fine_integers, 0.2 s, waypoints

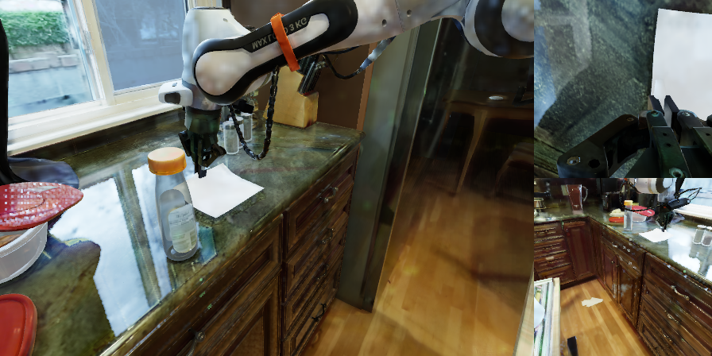R 754 266 34, 16 5 -99, -98 -12 -16, 9. Camera 201 625 365, 60 -64 -47, -73 -69 1
75428,26576,3408,-22452,19898,-1325,860

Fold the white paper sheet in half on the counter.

72962,25842,5697,-21652,19324,-2924,0
